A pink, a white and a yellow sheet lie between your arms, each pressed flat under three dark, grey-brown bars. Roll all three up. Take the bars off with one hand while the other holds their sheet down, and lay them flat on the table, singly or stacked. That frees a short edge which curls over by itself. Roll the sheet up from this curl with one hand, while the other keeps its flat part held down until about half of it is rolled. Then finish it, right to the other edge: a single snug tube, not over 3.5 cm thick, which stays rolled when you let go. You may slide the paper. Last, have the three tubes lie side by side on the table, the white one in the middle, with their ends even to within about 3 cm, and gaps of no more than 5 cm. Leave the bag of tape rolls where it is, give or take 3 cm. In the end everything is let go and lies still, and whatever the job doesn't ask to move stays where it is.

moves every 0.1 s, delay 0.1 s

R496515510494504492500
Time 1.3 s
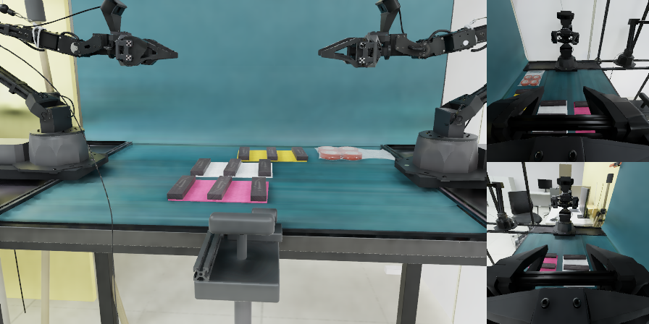C513 R544494480401504511511494599068 L460494485599505491491501400069

R492529521488509484500
R489536529484512479500 L509513507495497509491
R488532531482514479500 L517525513490493518491
R487527530482514480494 L524530520487489524486
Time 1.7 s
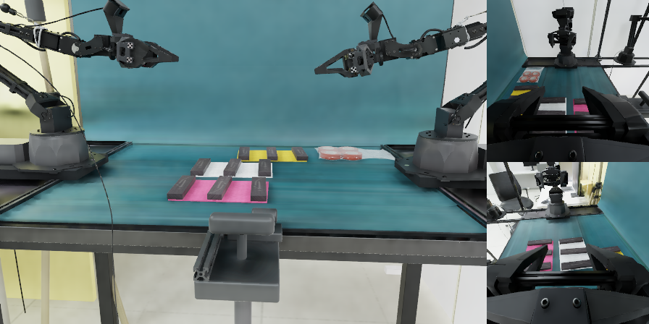C513 R542505487405526519521504598068 L461498486599512492492497400063

R487523530482515482494 L526526522486487524491
R487520531482516483493 L527525522486486523486
R487517531482517483500 L527523522487485523490
R486516531483517483500 L528522523490484522485
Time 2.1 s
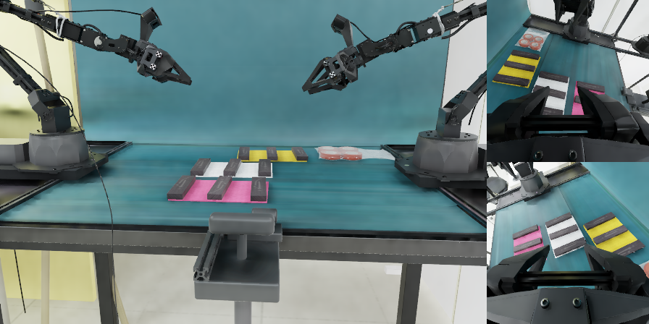C513 R539517497420554526543520588061 L469511492591543500510479403046

R486515531484516484500 L528521524493483521490
R486517532484517484495 L529521526494481520485
R486517532483518485495 L529521526494480519489
R486517532483519485495 L530521527496478518484
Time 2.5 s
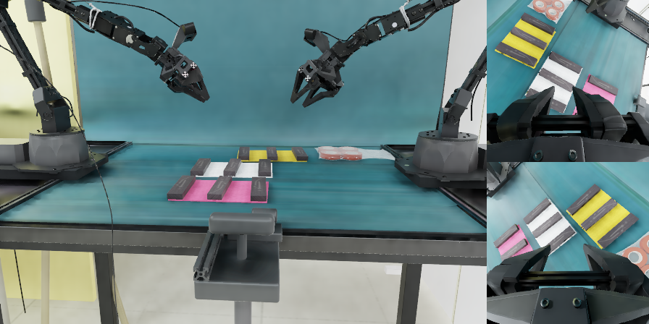C513 R535527509444578527568526568056 L480523499570570513540476412025

R486517532484519486500 L530522527497476517489
R486518532485519486500 L530522527500475515487
R486519532485519486500 L530522527501474514492
R485519533485520486500 L531520526504474511495
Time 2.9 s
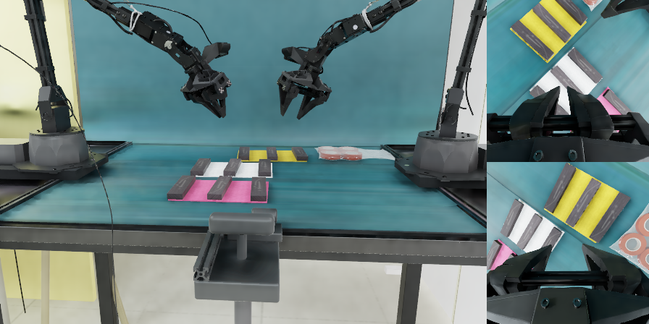C513 R532535518464591521585523547054 L488534507549583527567484427008

R485520534486521486500 L531520525507473509500
R484520535487522486500 L532518525510473505496
R484521535487521487500 L532517524512473503500
R484521537488522487500 L531514524514473500500
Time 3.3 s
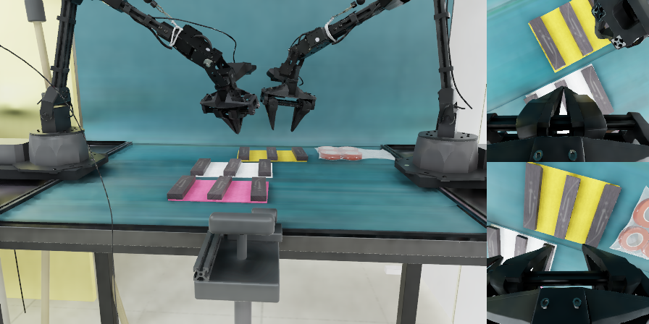C513 R528546530488599509598511518054 L498545515526585545589498454000

R484522538489523487500 L530513524516473498500
R488509526494515492500 L529511524517474495500
R493496513498506498500 L529510523517475494500
R494486505 L520500516512484495500
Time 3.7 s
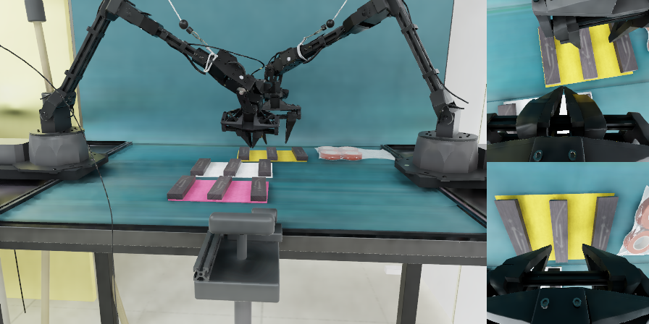C513 R525557540504600496600495495054 L508556522507576565599503485000

R494485502502500503500 L512490509507493496500
R494485502502500503500 L507483505503498496500
R494485503502500503500 L506481503502499496500
R495487501502500503500 L505482503502499496500
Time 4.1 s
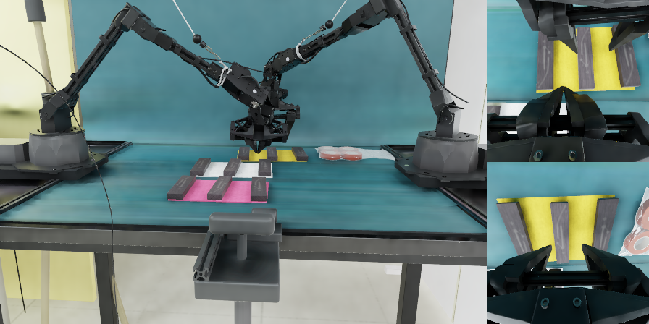C513 R524556541504600496600496495054 L510559524502571570600503494000

R497489501 L505482503502499496500
R497490500 L504484502501499496500
R498493500 L504486501501499497500
R499497500 L503488501
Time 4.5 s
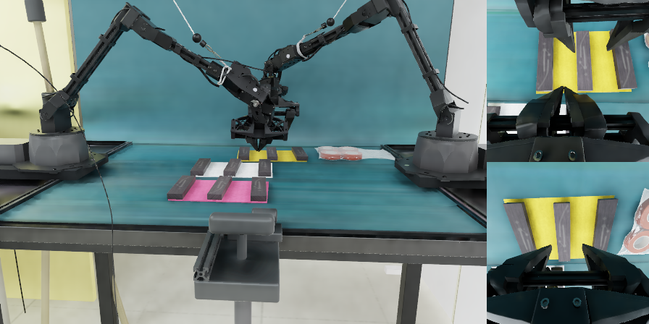C513 R524554541502600498600498494054 L511557525502570571600501495000

L502492500
L501496500
hold
hold
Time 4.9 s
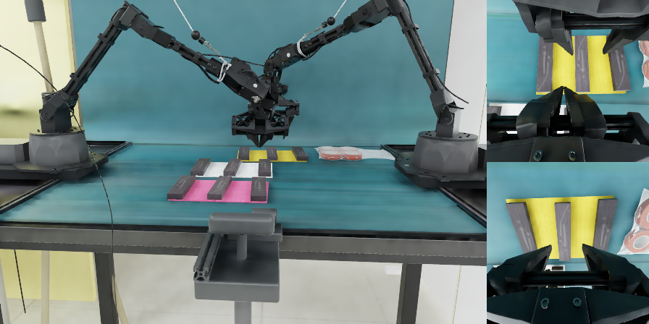C513 R523553541502600498600498494054 L512555525503570571600500496000

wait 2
R499510500 L499507502
R498520500500499499500 L500512504
R497529499 L498518507
R499537497498498498500 L496524509
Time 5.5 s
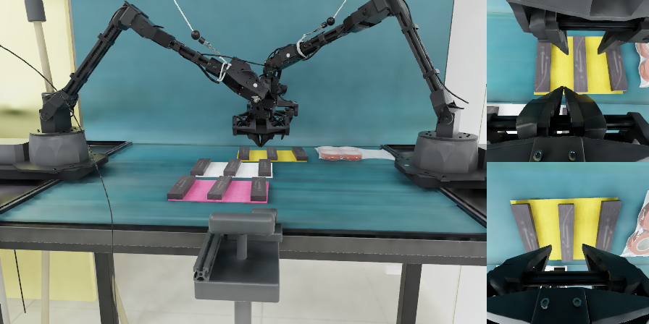C513 R522555542500600499600500495054 L513555525505570571600498495000

R502535496498499497500 L494529507
R504530497498499497500 L492532507500499504500
R505523497498499497500 L491533506500499504500
R505517497498499497500 L491534505500499504500
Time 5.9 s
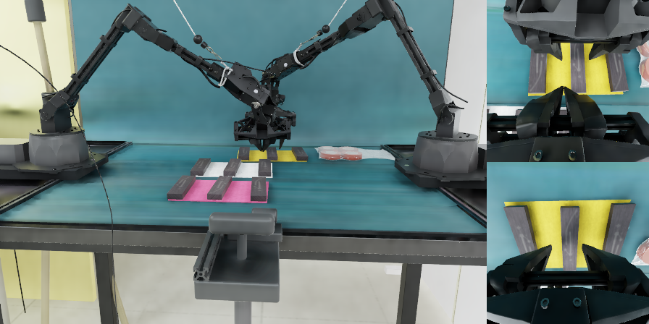C513 R521561542500600499600500496054 L514559526507570571600496495000

R505514497498499497500 L490527505499500504500
R505513497498499497500 L490521505499500505500
R505513497498500497500 L491517505500499504500
R505512497498500497500 L490516505500499504500
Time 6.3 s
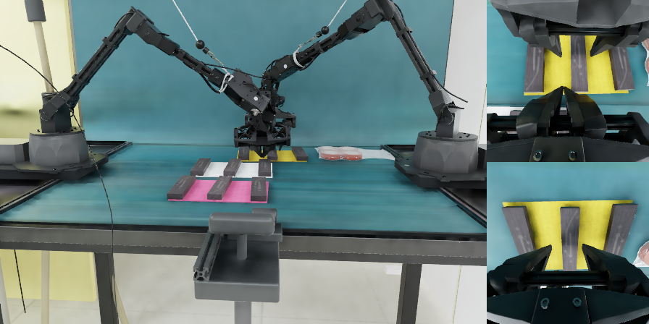C513 R521563542500600499600500496054 L514563526507570571600495495000

R504509498 L490516505500499504500
R503506499 L490516505500499505500
R502503499 L492512504500499504500
R502502499 L495507502
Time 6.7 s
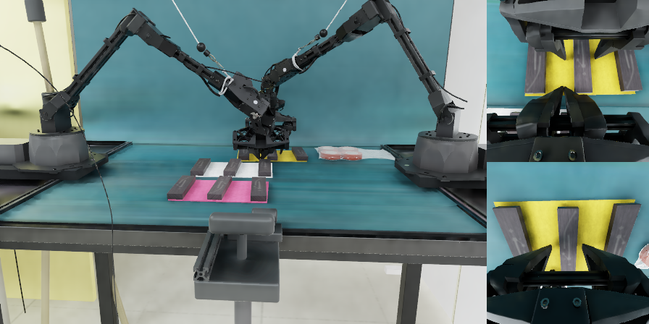C513 R521565541502600498600498496054 L513565527506570571600497495000

R501501500 L496507502
L496507502
L496506502
L496506501
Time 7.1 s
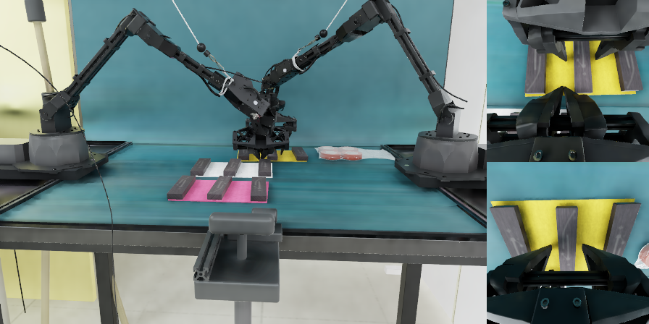C513 R522565541502600498600498496054 L513565527506570572600498495000

L496506501
L496506501
L496506501
L496506501
L496506501
R500499500500500500490 L496506501
R500500500500500500490 L496506501
R499498501500500501465 L496506501
R499498500500500500470 L496506501
R500483505500500500482 L496506501
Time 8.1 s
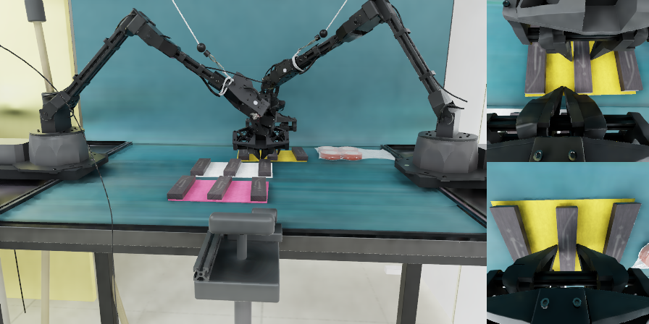C513 R522565541502600498600498496032 L513565527506570572600498495000

R500468510500500500486 L496506501
R513462510501500502486 L496506501
R526462508502500503486 L496506501
R548473500502501503490 L496506501
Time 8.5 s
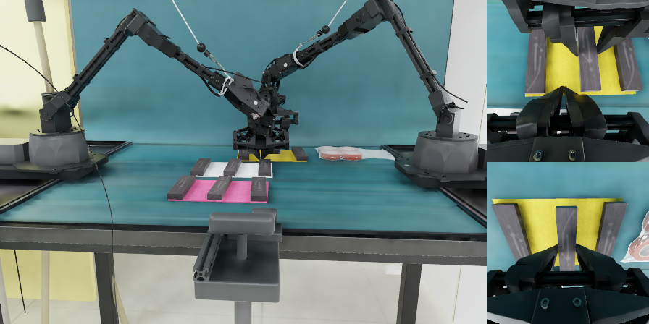C513 R525559541505600496600495497030 L513565527506570572600498495000

R562484493502501502490 L496506502
R566490486502502502490 L496506501
R563493480 L496506501
R553495469 L496506501
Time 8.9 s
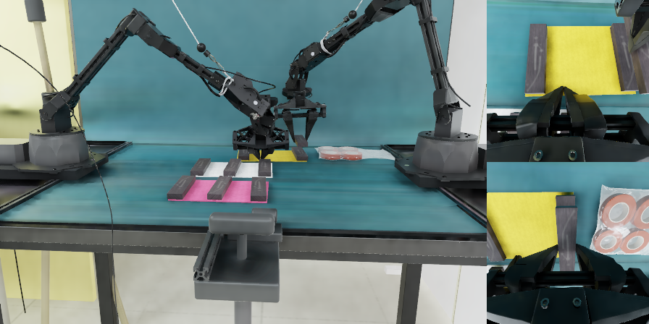C513 R548555536503600497600497496030 L513565527506570572600498495000

R545496460 L496506501
R532497447 L496506501
R522498438 L496506501
R514500430 L496506501
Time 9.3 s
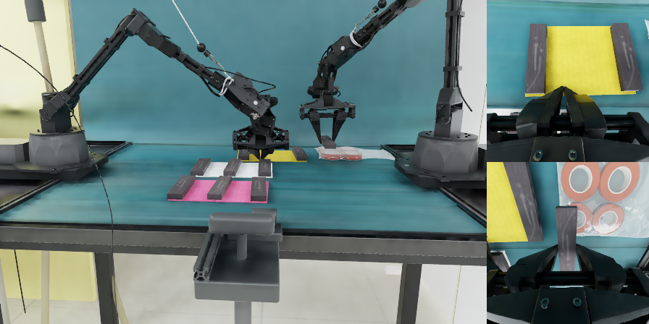C513 R560554522502600498600497495030 L513565527506570572600498495000

R512500428 L496506501
R513501427 L496506501
R513502427 L496506501
R511509441 L496506501
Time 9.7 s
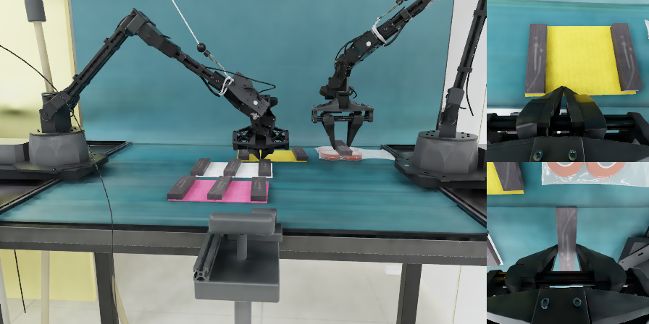C513 R564553497502600499600498495030 L513565527506570572600498495000

R509517456 L496506501
R506527478 L496506501
R504534491 L496506501
R504530498 L496506501
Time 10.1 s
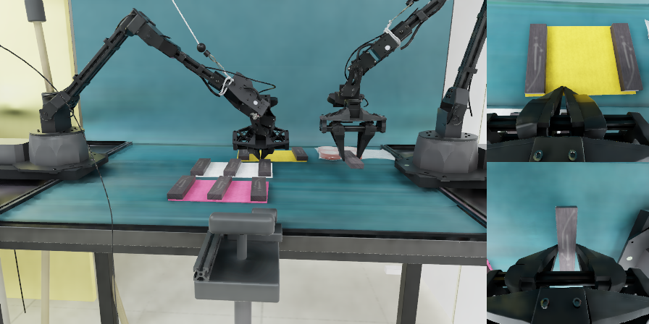C513 R565558484500600499600500497030 L513565527506570572600498495000

R504522499 L496506501
R504513499 L496506501
R504509499 L496506501
R505506498 L496506501
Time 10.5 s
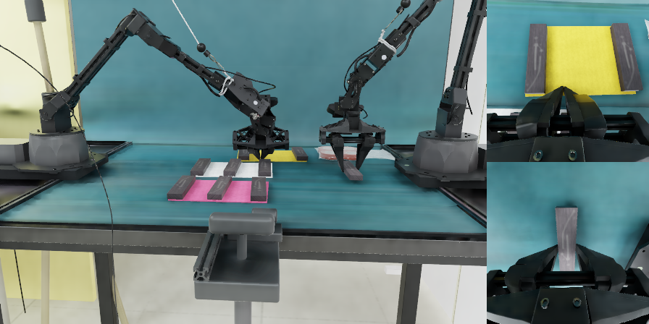C513 R565564484500600499600500496030 L513565527505570572600498495000

R505505498 L496506501
R505505498 L496506501
R504505499 L496506501
R503504499 L496506501
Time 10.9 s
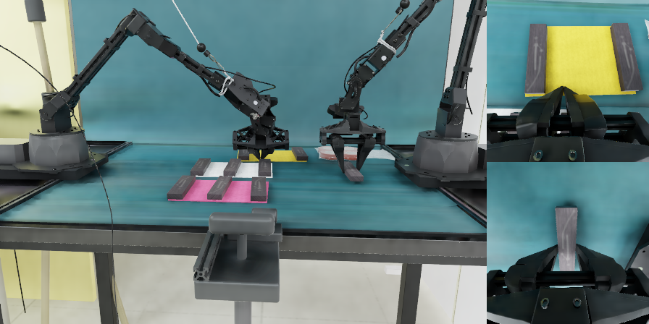C513 R566564483501600499600499496030 L513565527505570572600498495000

R502502499 L496506501
R502501499 L496506501
L496506501
L496506501
